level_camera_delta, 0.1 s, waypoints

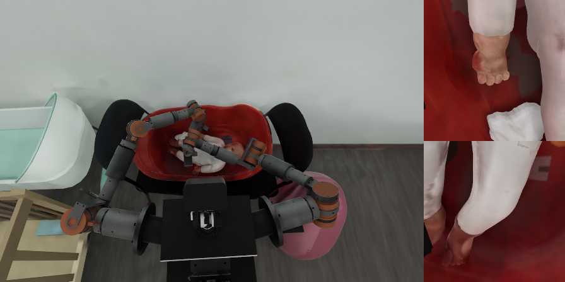R -144 1176 531, -12 95 30, 8 31 -95, 71. L -68 1171 691, 11 99 4, -34 8 -94, 72. Camera 1303, 0 88 47, 100 0 0

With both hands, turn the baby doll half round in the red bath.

R498503502500502500501 L501502500500500500500
